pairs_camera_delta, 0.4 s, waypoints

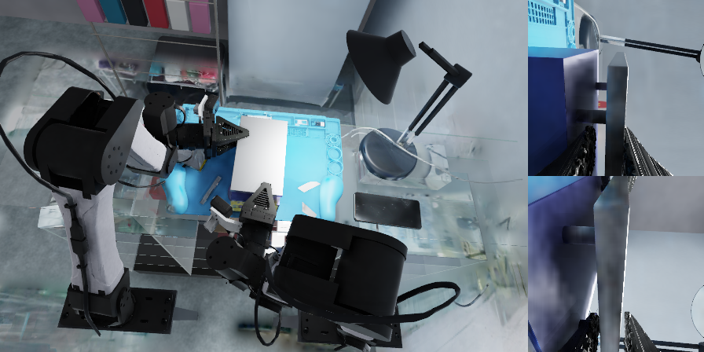R 3 29 665, 23 -85 47, 8 -46 -88, 18. L -46 -91 720, 98 -4 18, 14 -45 -88, 18. Camera 714, 8 -41 -91

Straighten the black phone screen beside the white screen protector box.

R: position x=-36 y=+20 z=-11 rotation rx=-0.3 ry=-4.1 rz=-8.3 grip=+1 | L: position x=-25 y=-13 z=+1 rotation rx=+2.7 ry=-0.2 rz=-2.2 grip=+1
